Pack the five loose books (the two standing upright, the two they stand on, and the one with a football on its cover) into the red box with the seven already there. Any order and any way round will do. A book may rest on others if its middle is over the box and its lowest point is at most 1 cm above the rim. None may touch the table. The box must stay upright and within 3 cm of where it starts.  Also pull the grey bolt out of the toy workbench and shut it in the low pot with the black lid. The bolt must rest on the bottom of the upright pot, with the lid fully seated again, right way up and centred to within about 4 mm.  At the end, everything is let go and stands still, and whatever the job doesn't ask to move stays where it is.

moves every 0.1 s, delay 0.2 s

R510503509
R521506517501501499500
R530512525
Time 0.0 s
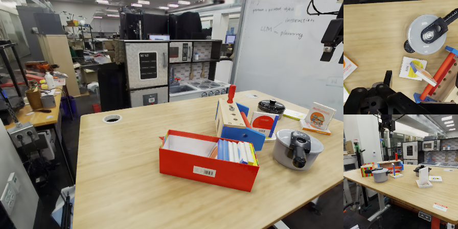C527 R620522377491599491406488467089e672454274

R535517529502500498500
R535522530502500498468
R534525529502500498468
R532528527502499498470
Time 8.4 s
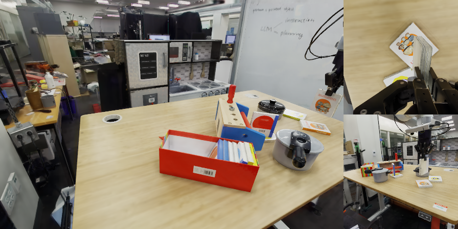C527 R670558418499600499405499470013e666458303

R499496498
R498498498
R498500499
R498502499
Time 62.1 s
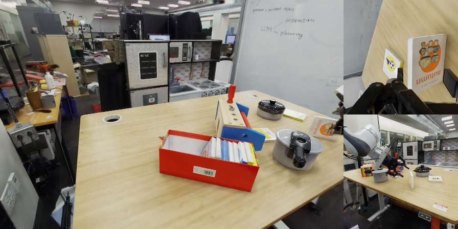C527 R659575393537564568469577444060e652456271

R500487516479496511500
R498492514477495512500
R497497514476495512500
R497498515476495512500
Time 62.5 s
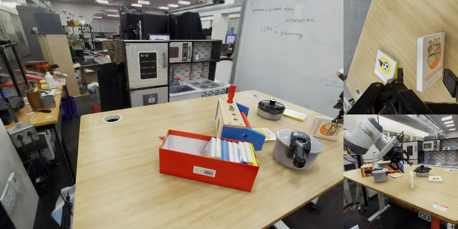C527 R660570395529579554461561431060e656455269

R497498518477495511500
R498497520477495511500
R498496522477495511500
R498496523478495512500
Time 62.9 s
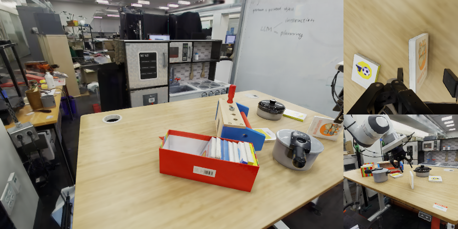C527 R660572394518593533455537419060e666454273

R498497523478496512500
R498498522478496512500
R497497521485496509500
R496495522492496506500
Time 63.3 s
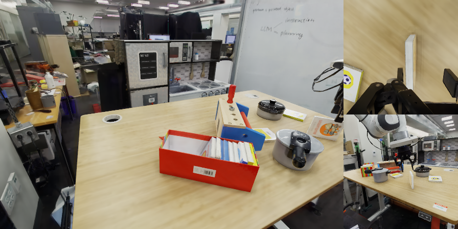C527 R661573394507599510452512413060e668454282

R496494520497496504500
R496492516499496503500
R497490514500496503500
R498488514500496503500
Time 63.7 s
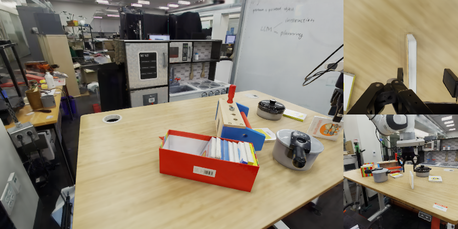C527 R661575396502600499452500412060e667455290

R499490513501497502500
R499494509
R499499505
R499502501
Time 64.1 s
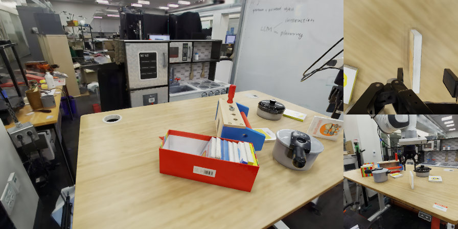C527 R660572399500600500455500411060e667455291

hold
hold
hold
hold
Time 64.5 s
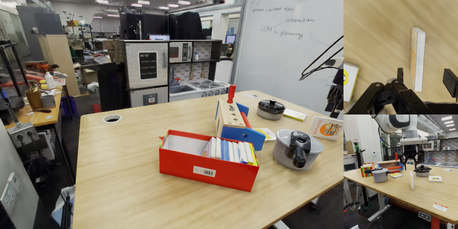C527 R660573399500600499455499411060e667455292

hold
R503506499501500500490
R506513499501499499490
R506518499501499499493
R505521499
R504520499
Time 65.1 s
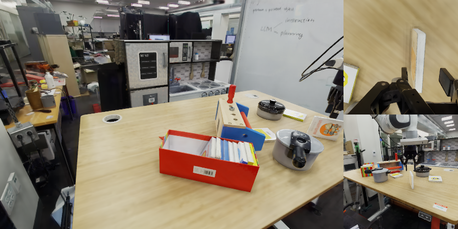C527 R660574399500600499455499410050e667455293

R503518499
R503512500502500500486
R503508500502500500486
R502505500502500500489
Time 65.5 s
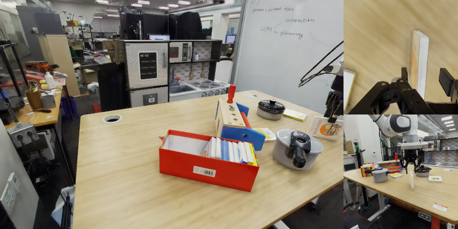C527 R661578399500600498456499410048e667456295

R502503499
R502503499
R502503499
R502503499
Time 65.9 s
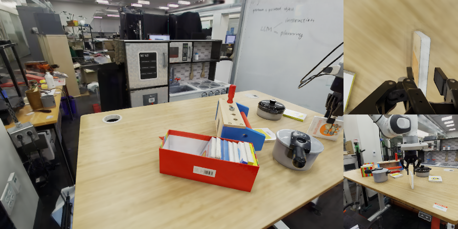C527 R661579399500600499456499410036e667456296

R502501498
R500500498
hold
R498498499
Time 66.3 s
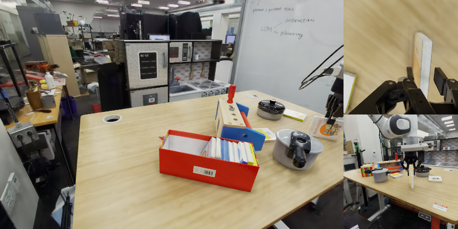C527 R662580399500600500456500410036e667456296

R499498499500500500464
R500498499500500500464
R500498499500500500468
R500498499500500500477
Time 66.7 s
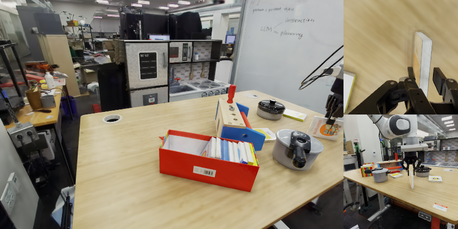C527 R661581399500600500456500410028e667456296

R500499499500500500486
R500499499500500500487
R500499500500500500487
R500499500500500500487
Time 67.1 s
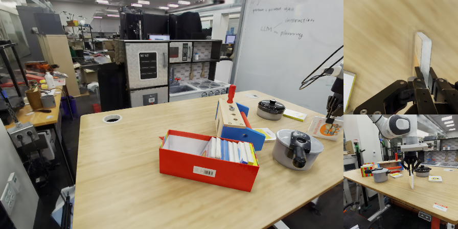C527 R661580399500600500456500410013e667456295

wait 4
R500496500
R500492500
R500484500
R500477499
R500468499
R501462500
R501459501
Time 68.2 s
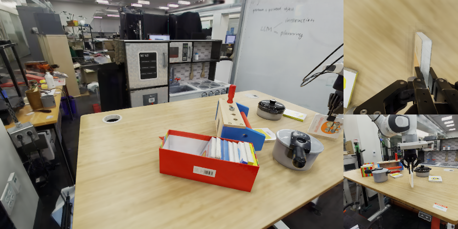C527 R661576399500600501456501410013e667455292

R501459502
R501472502
R501484502
R502494502
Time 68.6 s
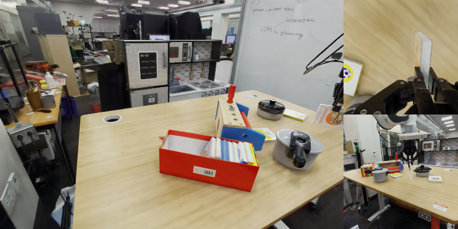C527 R661565399499600502456501410013e668454287

R502499502
R502500503
R501500504
R501500505
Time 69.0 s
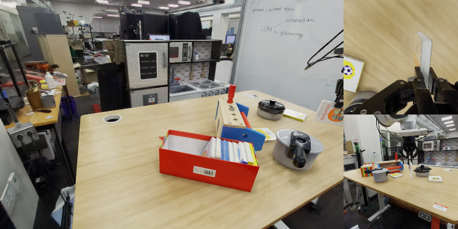C527 R661563398499600501456501410013e668454285

R501501504
R501502503
R501502502
hold
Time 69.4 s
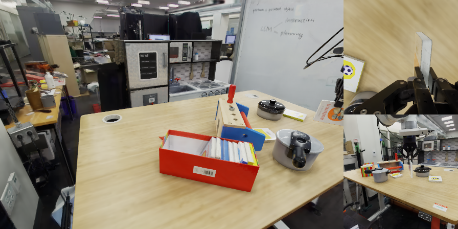C527 R661562399499600500456500410013e668454286

hold
hold
hold
hold
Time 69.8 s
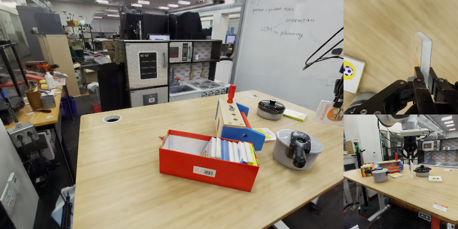C527 R661563399500600500456500410013e668454287

R492488496
R484477494501500500490
R473471490
R465470486502499500490
R460474482
R457478481502499500490
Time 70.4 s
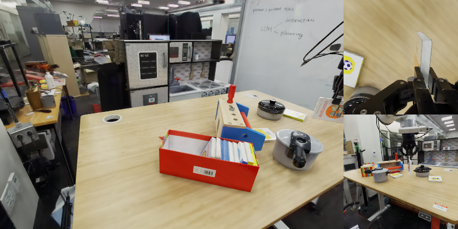C527 R657558399501600500457500410013e667454285

R455482480502499500490
R455485480
R455487480501499501490
R455489480501499501490
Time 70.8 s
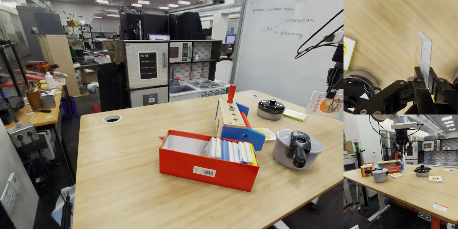C527 R644552395502600502459502409013e666454280

R455489480
R454489480501499502490
R453489480
R452490480501499502490
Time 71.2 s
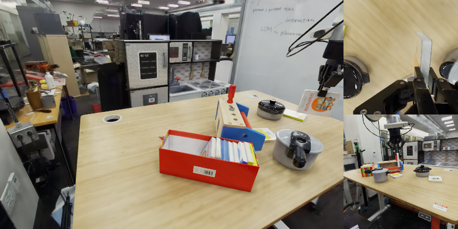C527 R631549390504600503461504408013e665454277

R452490480
R452491480501499503490
R452491481
R453491481500499503490
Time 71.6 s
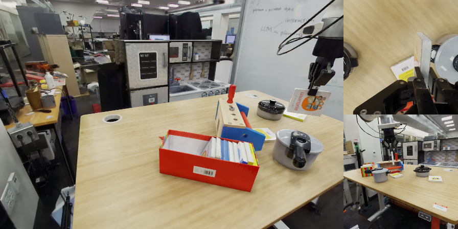C527 R618546385504600505462506407013e663454275

R453492481
R452493481500500502490
R451495482
R450496483499499502490
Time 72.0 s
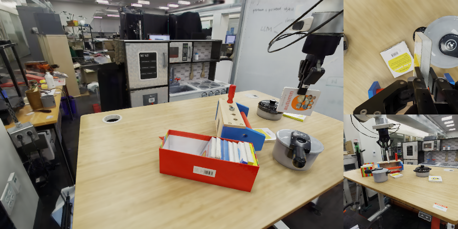C527 R605544380504600507464508407013e662454274

R450497484
R450497485499499502490
R450498485
R450498485499499501490
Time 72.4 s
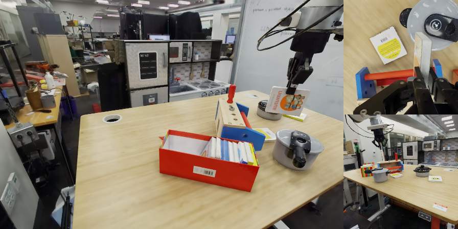C527 R591542375504600508466509407013e660454275

R451498486
R451499487500499500490
R451499488
R451500487500499500490
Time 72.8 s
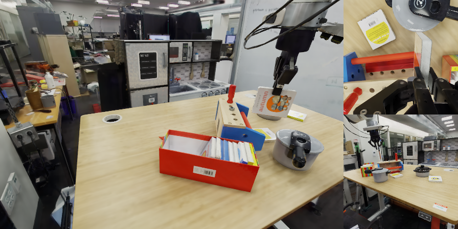C527 R577541370503600508467509406013e657455279

R451500487500498500490
R451500487
R451501487
R451502487499499500490
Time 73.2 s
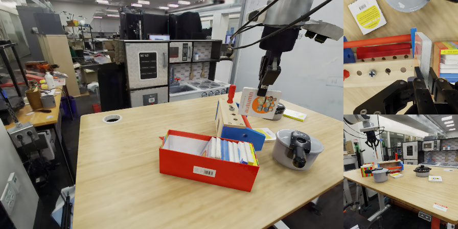C527 R564540366504599510468511406013e654455284

R450503487499499500490
R449503486499499500490
R449504486499498500490
R448505486
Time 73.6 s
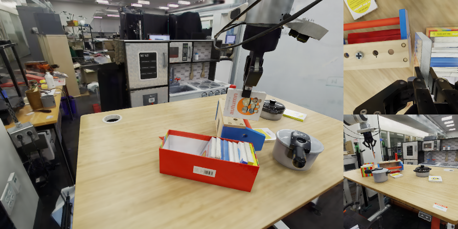C527 R551540361504599511470512405013e649457291

R448506485499499500490
R448507485499499500490
R448509485499499500490
R448510484499498500490
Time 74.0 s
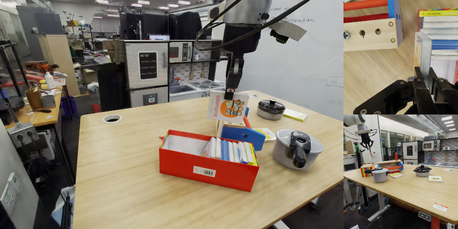C527 R537541357504599513472513405013e643461299

R461509488
R464510489
R468510490
R469510490500499499490
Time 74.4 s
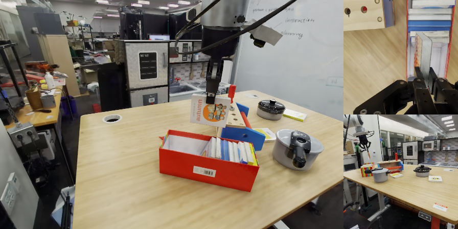C527 R525542353503599513473514405013e636466306

R475509490
R478512490
R482513492
R485513493
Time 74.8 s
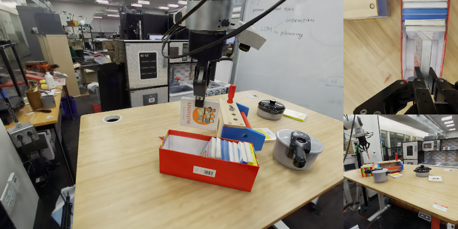C527 R518544352503599514474514405013e631470309

R487512493
R488512493
R488511493
R488511492
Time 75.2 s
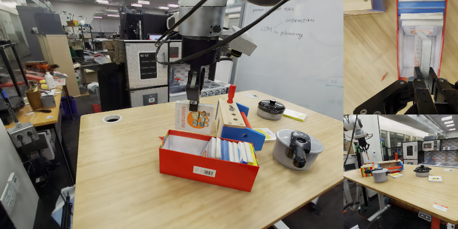C527 R515547351503599513474514405013e628472311

R489511493
R491509493
R494507494
R495505495
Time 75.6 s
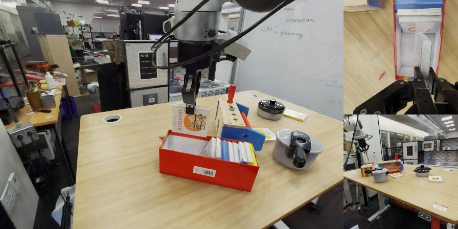C527 R512548350503599513474513405013e626474311

R496504495
R496504495
R496505495
R497505496
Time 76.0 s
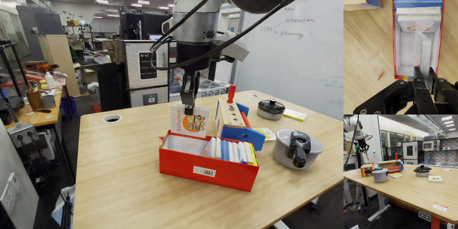C527 R512549350503599513473513404013e626474312

R498504497
hold
hold
R501499502
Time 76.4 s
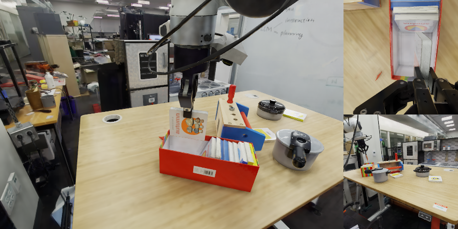C527 R511550349504599513474514404013e625475311

hold
hold
hold
hold
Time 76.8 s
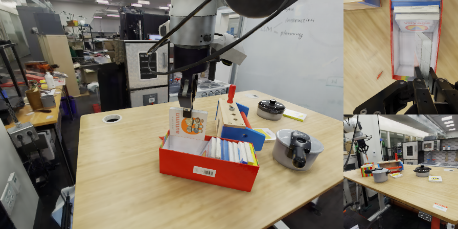C527 R511550349504599513474514404013e624475311

R501505500500498500490
R500510500
R499519500
R498528500
R496535500
R495538501
R494539501
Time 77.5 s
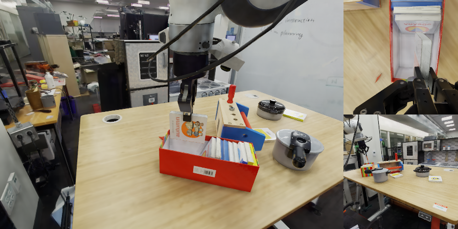C527 R511554349505599513475514404013e624476312

R494538501
R494536500
R494533499
R495526499
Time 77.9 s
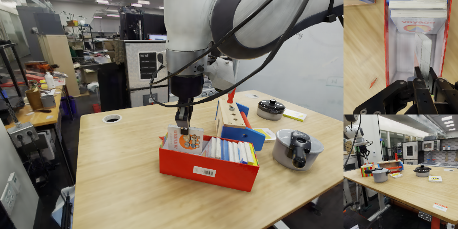C527 R510565350506599513476514404013e622479315

R495521498
R496517497
R496515497
R497513496
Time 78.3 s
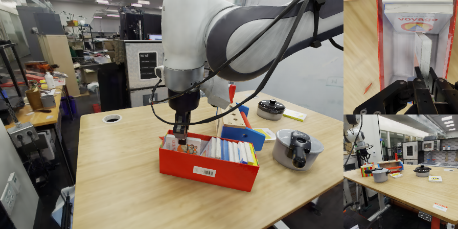C527 R509573350506599512476513404013e620482316

R497512495
R496511494
R496510493
R497508494
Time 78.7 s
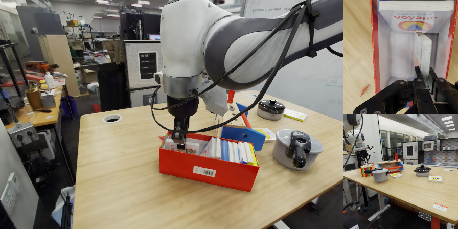C527 R508576349506599513476514404013e619483317

R498506495
R498504497
R499503498
R499503499
